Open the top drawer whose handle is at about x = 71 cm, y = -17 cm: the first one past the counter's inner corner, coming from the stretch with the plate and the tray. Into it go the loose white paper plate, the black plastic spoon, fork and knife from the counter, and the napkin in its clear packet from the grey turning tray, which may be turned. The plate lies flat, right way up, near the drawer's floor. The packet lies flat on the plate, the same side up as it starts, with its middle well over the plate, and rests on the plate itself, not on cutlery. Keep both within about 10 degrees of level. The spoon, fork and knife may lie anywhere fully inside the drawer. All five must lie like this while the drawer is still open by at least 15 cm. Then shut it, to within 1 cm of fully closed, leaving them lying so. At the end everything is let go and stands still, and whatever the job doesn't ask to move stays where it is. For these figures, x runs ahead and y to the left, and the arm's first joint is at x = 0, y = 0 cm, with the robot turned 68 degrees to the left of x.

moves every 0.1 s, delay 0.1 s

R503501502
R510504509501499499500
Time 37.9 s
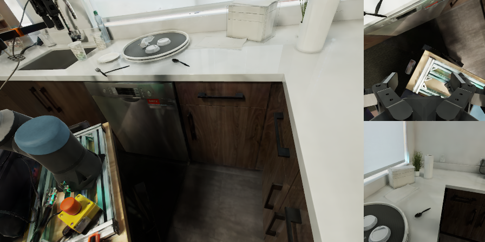C542 R386531421498600500576501435085

R523508518502498498500
R539514530503497497500
R557521540503496495500
R576529549504494494500
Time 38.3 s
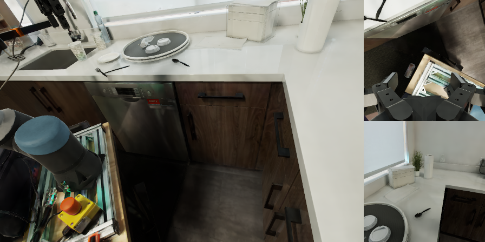C542 R391532425500600502577501436085

R595536553504493492500
R614544554504492490500
R593536540503494492500
R606542535503494491500
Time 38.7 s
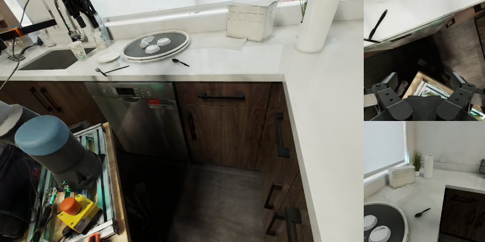C542 R412539437506600506581499441085

R620547528502493489500
R598540520501494491500
R616547514500493489500
R630554504499493488500
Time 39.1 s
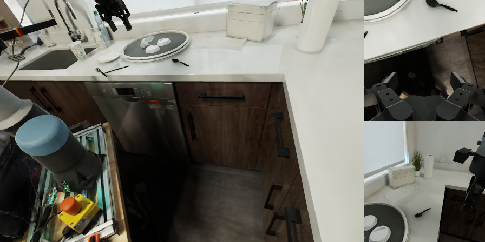C542 R438548445514599509583493445085

R606545500499494490500
R622553488498494488500
R633560474496493487500
R607550475496495489500
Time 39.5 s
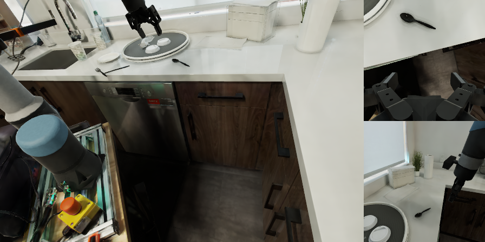C542 R466559446523597510585485450085

R618557461494494488500
R586543467495496491500
R598551453493496490500
R607558437491495488500
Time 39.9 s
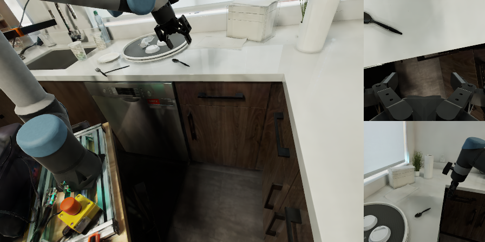C542 R493571438532594508585475455085

R586549446492496490500
R592555431490496489500
R591558418489496489500
R570547432491497492500
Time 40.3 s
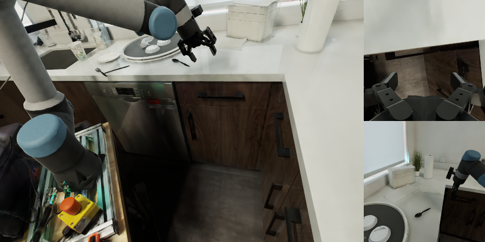C542 R516582425541591503584464460085

R570551421489497492500
R566552414488497492500
R563554405486497492500
R558553402486498492500
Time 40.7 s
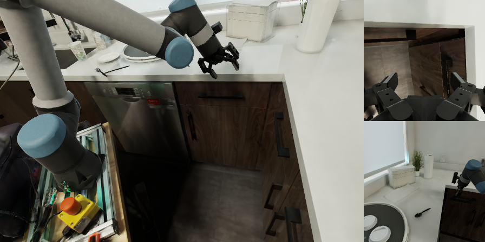C542 R534594407548588497582454466085

R548549405486498494500
R537543415488499495500
R526535430490499496500
R517527448492500498500
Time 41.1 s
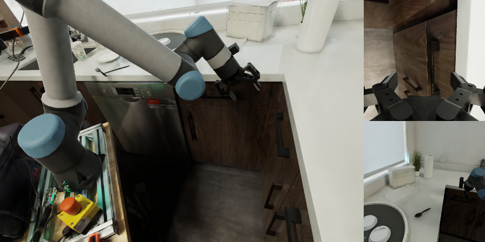C542 R547605384554584488579445473085

R509519466495500499500
R504513480497500500500
R501508489
R499506494
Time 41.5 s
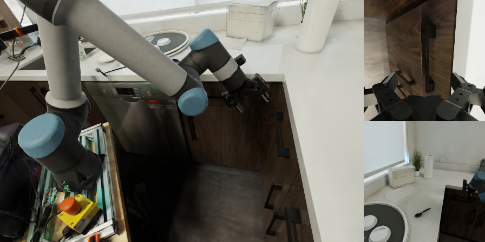C542 R550609375555582484578442476085

R498505496
R498505497
R498504498
R499503499
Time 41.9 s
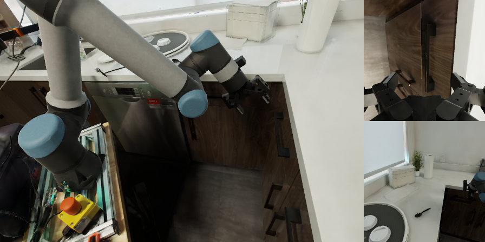C542 R550610374555582484578442476085

R499502499
hold
hold
hold
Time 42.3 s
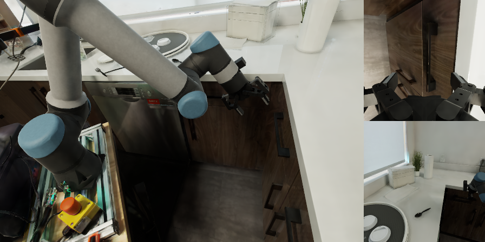C542 R550611373555582484579443476085

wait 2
R504504500499500498460
R507509499499500496460
R511513498498500494460
R513516497498500493490
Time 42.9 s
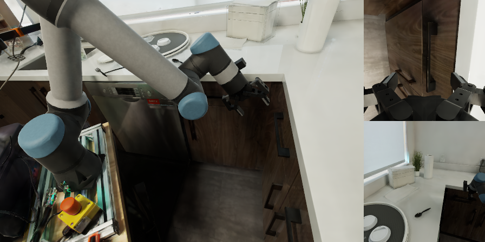C542 R551612373556581483578442476081

R511514498498500494460
R512515498498500494464
R512516498498500493478
R514517497498500493482
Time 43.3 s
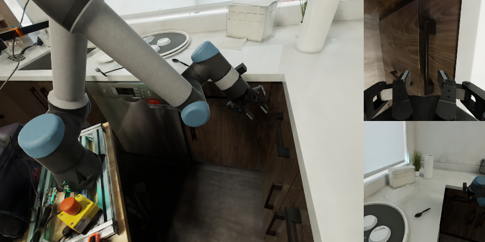C542 R553615372560578482575438477043

R514518497498500492487
R513515498498500493500
R513515498498500493500
R513515497498500493500
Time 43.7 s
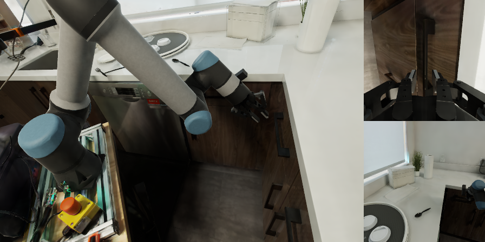C542 R556620371564574481571433478027

R514516497498500493500
R515517497498500492500
R513514497498500493500
R513515497498500493500
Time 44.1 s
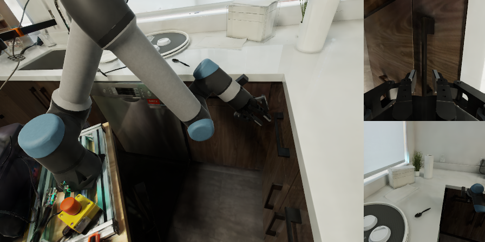C542 R559624371568570480567429480027

R513515497498500493500
R514517496498500493500
R515518496497500492500
R513515496498500493500
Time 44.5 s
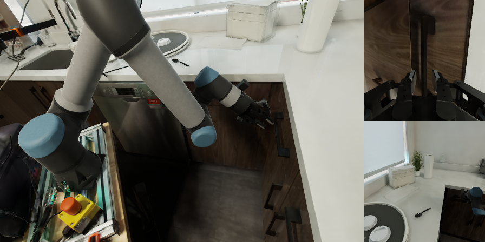C542 R562628370572566478563425481027

R514514496498500495500
R515513495499500497500
R517513495
R518513495
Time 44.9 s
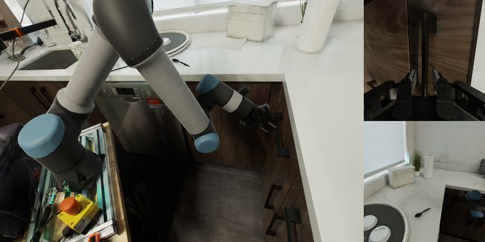C542 R565631369575562477560422482027

R519514495
R520514495
R515511496
R511508497
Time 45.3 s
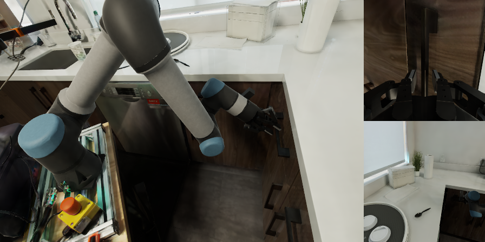C542 R569635368575562477559421482027

R507504498
R504502499500500500473
R502501500500500500473
R501501500500500500473
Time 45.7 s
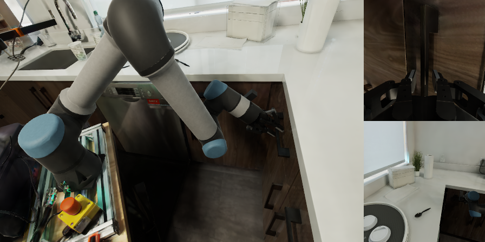C542 R571636367575562477559421482027

hold
R501500500500500500481
R497498501500500500487
R498498501500500500487
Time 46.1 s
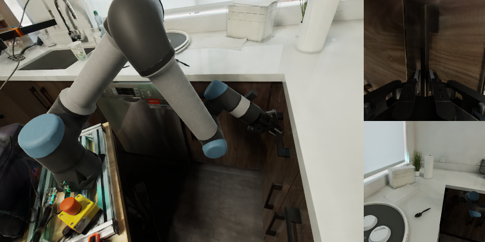C542 R571636367575562477559421482014

R498499500500500500487
R498499500
R498498500
R498498500
R498498500
R495498501
R493498502
R488498503
R483498504
R480498505
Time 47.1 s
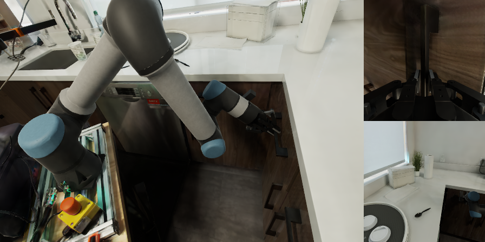C542 R569636368575562478560422482014

R478498506
R477498506
R476498506
R476498507
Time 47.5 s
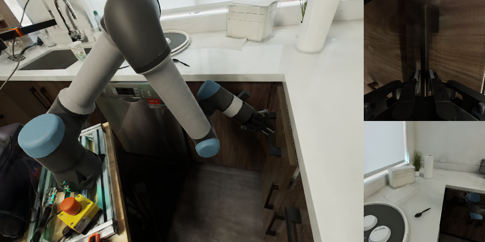C542 R564636369575562478560422482014

R476498506
R476498506
R476498506
R476498506
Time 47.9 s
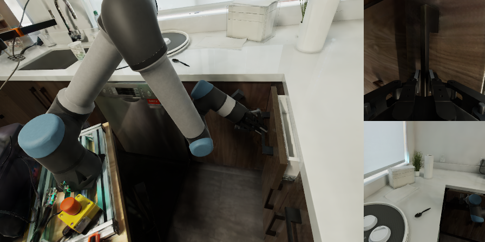C542 R559636371575562478560422482014

R476498507
R476498507
R476498507
R476498507
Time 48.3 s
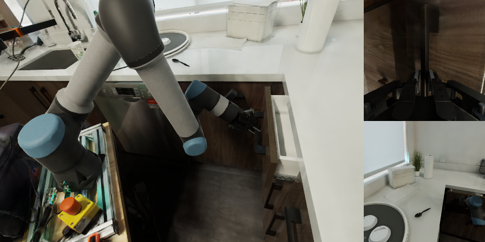C542 R553636372575562478560422482014

R477498506
R477498506
R477498506
R476498507
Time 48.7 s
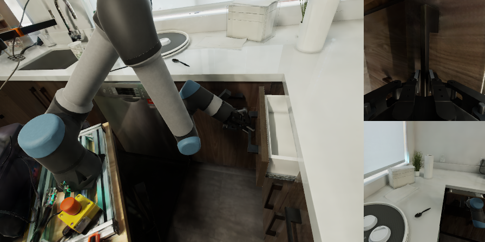C542 R548636374575562478560422482014

R476498507
R476498507
R476498507
R476498507
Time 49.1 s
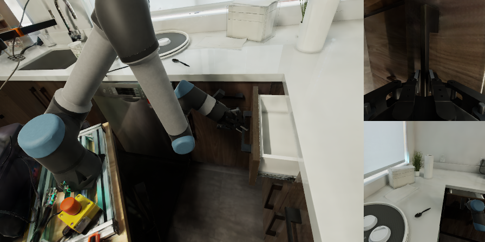C542 R542636376575562478560422482014

R476498507
R476498507
R476498507
R476498507
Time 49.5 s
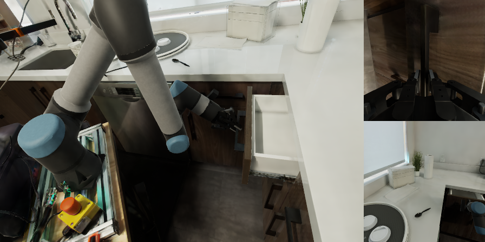C542 R536637377575562477560422482014

R476498507
R476498507
R476497507
R476497507
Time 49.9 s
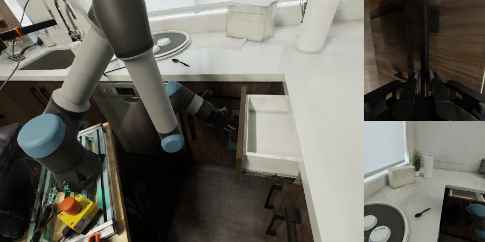C542 R531637379575562477560422482014

R477497507
R477497507
R477497507
R477497507
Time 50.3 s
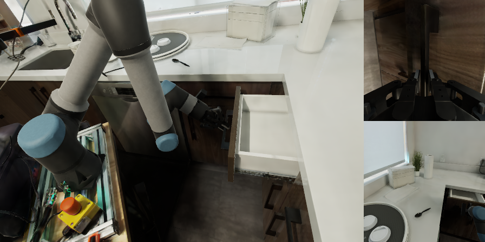C542 R525637381575562477560422482014

R476497507
R476497507
R476497507
R476497507
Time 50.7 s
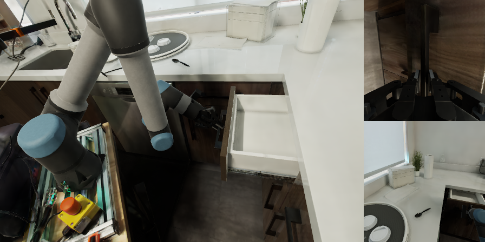C542 R519637382575562477560422482014

R477497507
R477497507
R477497507
R477497507
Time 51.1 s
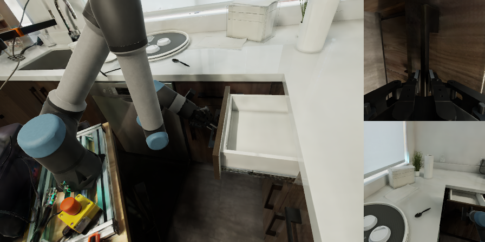C542 R514637384575562477560422482014

R476497507
R476497507
R476497507
R476497507
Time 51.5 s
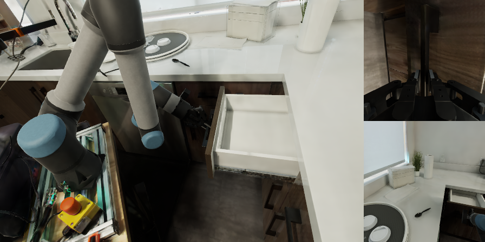C542 R508637386575562477560422482014

R477497507
R477497507
R478497507
R483497505
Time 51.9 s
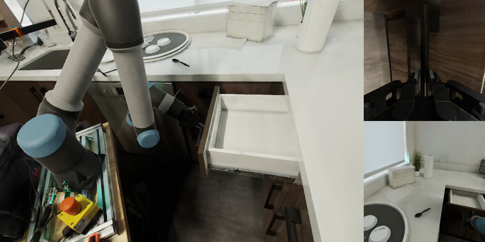C542 R502637387575563477560422482014

R488497504
R493497502
R497497501500500498515
R499497501500500498515
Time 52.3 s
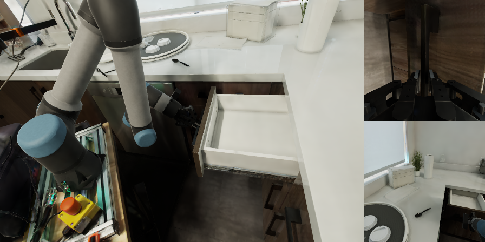C542 R499637388575563477560422482014

R500497501500500498515
R500497501500500499515
R501497500500500499513
hold
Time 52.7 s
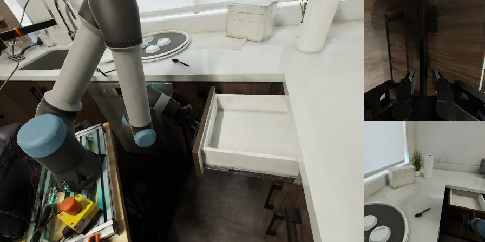C542 R499636388575562477559421482028

hold
hold
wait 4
R495497501
R491493502
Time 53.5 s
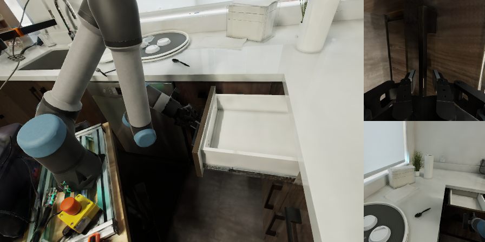C542 R499636388576562477559421482028

R486489504
R486489504
R487486504500500500495
R489484503500500500495
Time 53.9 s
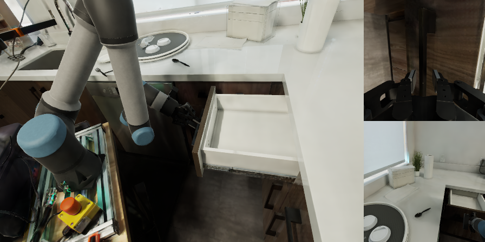C542 R496634389575562477559421482028

R490481503500500500495
R490479503
R491480503
R493485502
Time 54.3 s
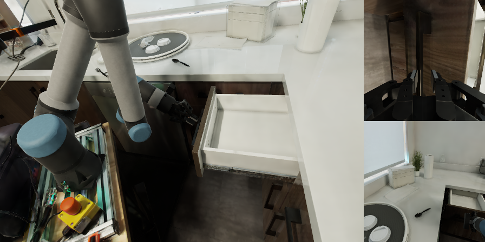C542 R494630390575562478559421482023

R495490501
R497495501
R498497501
hold
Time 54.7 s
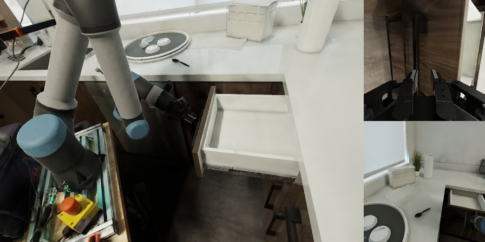C542 R493627390575562478559421482023

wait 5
R501501501
R503500507500498502500
R505500516499495504500
R508498527498492506500
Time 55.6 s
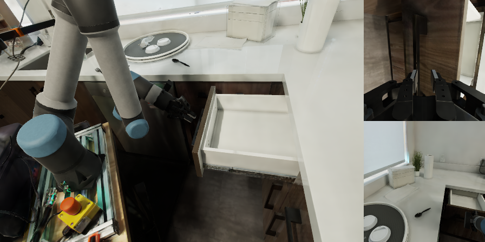C542 R493626391575562478560422483023

R511495538498489509500
R512492548497485511500
R511487557497483513500
R508481563496480514500
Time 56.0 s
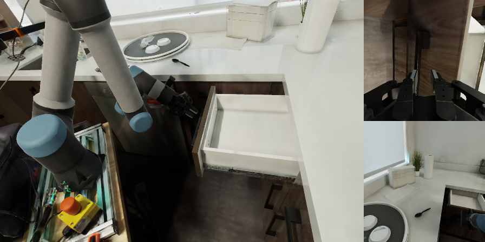C542 R495626399572567483566426489023

R504475568496478516500
R498468570496477516500
R492462569496477517500
R486456567496477517500
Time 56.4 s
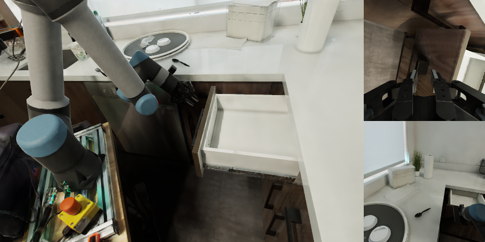C542 R496621414565575492576435504023

R480452563496477517500
R474449557497478516500
R470448550497479515500
R469450542498481513500
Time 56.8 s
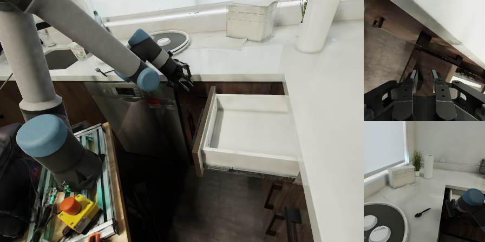C542 R492610429555584501582446521023

R470454534498484511500
R473461526499487509500
R479471519499490507500
R486480512500494504500
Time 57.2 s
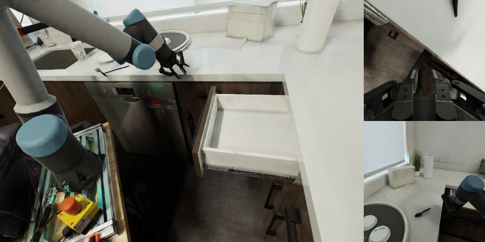C542 R485600438545589506583455533023

R492488507500496503500
R497493504
R499496503
R500497502
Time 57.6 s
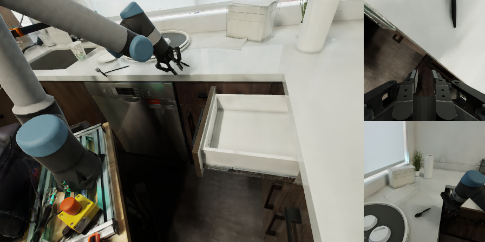C542 R483596440542590508583458536023

R500498501
R501498501
hold
hold
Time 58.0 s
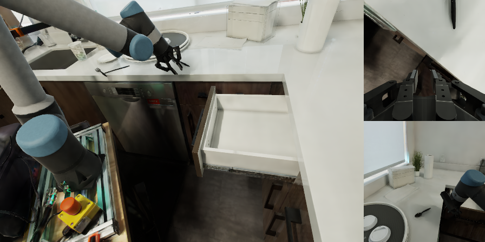C542 R483596441542590508583458537023

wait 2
R501501503
R503501512498498503500
R506503526497495507500
R508504542495491512500
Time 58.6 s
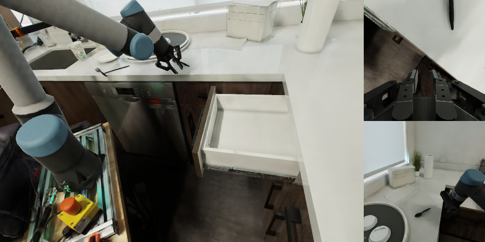C542 R483595442542591509583458537023

R508506557493488516500
R506506568492486520500
R503506574491484522500
R498506575491484524500
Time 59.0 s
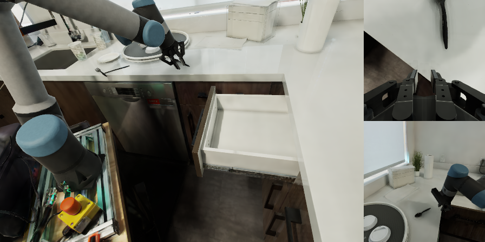C542 R486596454530595507583470546023

R494505571491484524500
R490504564492486522500
R489503553493488519500
R489503539495491514500
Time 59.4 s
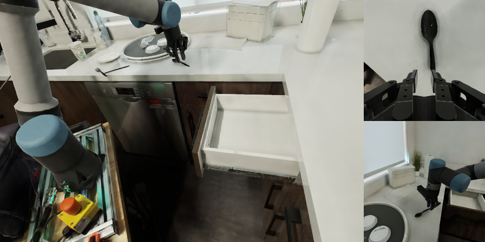C542 R486596471510599503580490558023

R492503525496494509500
R494504515497496506500
R496504508498498503500
R497504504
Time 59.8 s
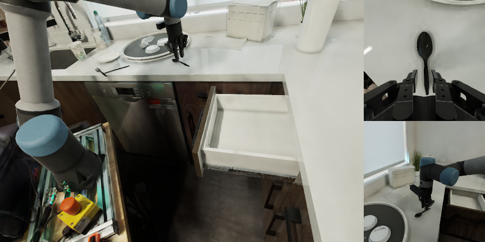C542 R484596478501600500577499563023

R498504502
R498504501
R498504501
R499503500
